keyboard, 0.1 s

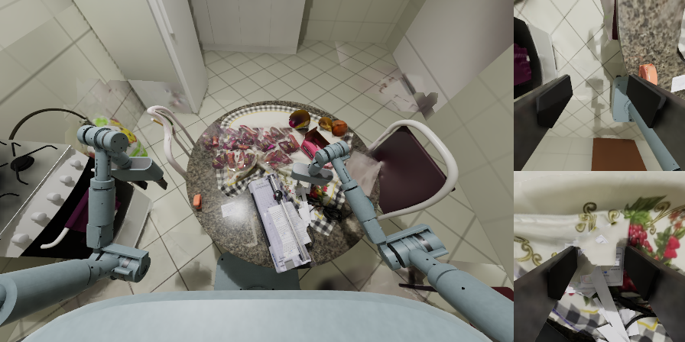R 234 771 368, 8 98 16, 95 -3 -30, 62. L -412 640 298, 0 100 2, 100 0 0, 73. Base. Head 0 60. Camera 792, 0 87 50, 100 0 0

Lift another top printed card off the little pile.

R> x6 L> x1
